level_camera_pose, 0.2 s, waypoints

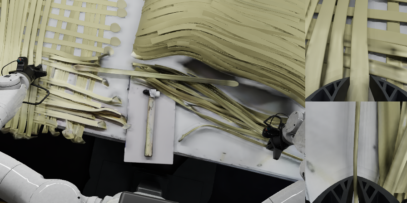R 476 1213 60, -13 97 -21, 34 24 91, 3. L -502 1222 406, 1 79 61, 100 0 0, 35. Camera 1246, 0 98 20, 100 0 0
R619803265487597479534524591003 L375805352501579561600500500035

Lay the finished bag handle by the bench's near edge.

R619804265487597479534524591000 L375808351501580561600500499035
